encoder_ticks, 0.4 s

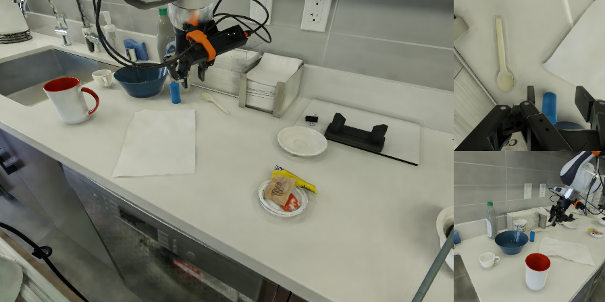R joints 12 8 -17 -132 37 148 -102, 573 -20 117, 25 26 -93, -91 39 -14, 49. Camera 66 -427 399, 67 40 -63, 51 -86 0
2182,2135,1851,548,2465,3731,885,49

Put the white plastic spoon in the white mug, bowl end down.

2107,2249,1860,659,2587,3695,715,50
